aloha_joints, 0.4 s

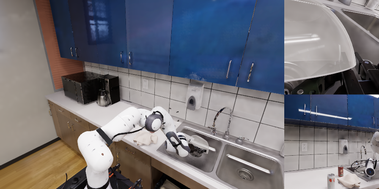R joints -15 65 -9 -79 -141 140 -42, 750 -376 -21, 66 -70 -27, -59 -71 39, 16. Camera -327 -530 856, 75 55 -37, 59 -81 0
[-0.259, 1.129, -0.154, -1.385, -2.453, 2.452, -0.728, 0.19]

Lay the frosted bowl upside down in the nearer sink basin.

[-0.257, 1.123, -0.154, -1.396, -2.455, 2.449, -0.725, 0.19]
